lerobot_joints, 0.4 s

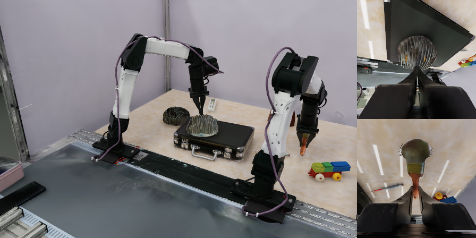R joints -11 103 69 -38 -3 -17, 354 -371 57, 31 0 -95, 10 -99 3, 18. L joints -40 106 92 -68 3 -67, 257 42 146, 8 -14 -99, 45 -88 16, 0. Camera -836 -459 670, 79 44 -42, 49 -87 0
{"right_j1.pos": -11.1, "right_j2.pos": 103.4, "right_j3.pos": 69.2, "right_j4.pos": -38.5, "right_j5.pos": -3.1, "right_j6.pos": -17.0, "right_grip.pos": 19, "left_j1.pos": -39.8, "left_j2.pos": 105.5, "left_j3.pos": 91.8, "left_j4.pos": -68.0, "left_j5.pos": 3.4, "left_j6.pos": -66.6, "left_grip.pos": 0}

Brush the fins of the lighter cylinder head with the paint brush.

{"right_j1.pos": -11.6, "right_j2.pos": 108.0, "right_j3.pos": 69.5, "right_j4.pos": -38.3, "right_j5.pos": -3.0, "right_j6.pos": -16.0, "right_grip.pos": 0, "left_j1.pos": -43.1, "left_j2.pos": 108.7, "left_j3.pos": 99.9, "left_j4.pos": -75.8, "left_j5.pos": 0.0, "left_j6.pos": -76.9, "left_grip.pos": 0}
